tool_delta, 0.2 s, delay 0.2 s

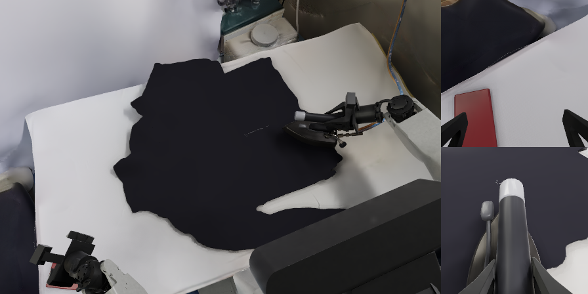R 363 857 448, -83 54 14, 18 3 98, 32. L -445 857 22, -75 61 25, 30 -2 95, 89. Camera 992, 0 93 37, 100 0 0

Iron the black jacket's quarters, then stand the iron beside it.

R513473521520499487468 L507555490481500515501
